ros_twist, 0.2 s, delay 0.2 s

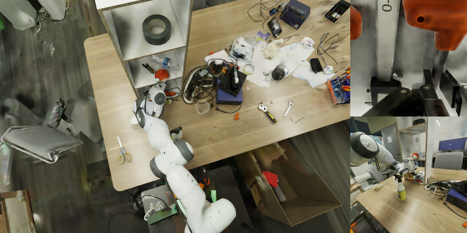R 857 112 40, 56 8 -82, -11 99 2, 11. Camera 239 118 1427, 26 -8 -96, -25 -97 2

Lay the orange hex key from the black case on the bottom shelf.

twist: {linear: {x: 0.000, y: -0.002, z: -0.001}, angular: {x: 0.00, y: 0.00, z: 0.00}}
gripper: {position: 0.000}
